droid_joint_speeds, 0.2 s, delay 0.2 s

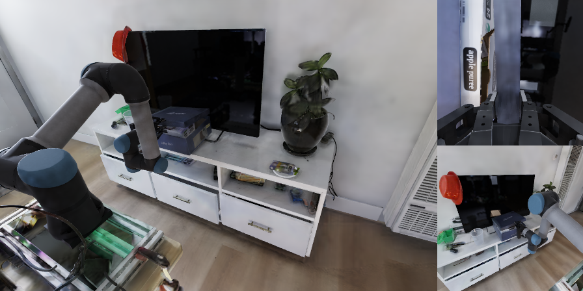R joints -172 -23 113 -265 -96 -94, 621 197 182, 100 3 -9, 9 8 99, 27. Camera -180 -632 698, 73 44 -52, 48 -87 -6

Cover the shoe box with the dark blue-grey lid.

[0.00, 0.08, -0.04, -0.07, -0.03, 0.06, 1.00]
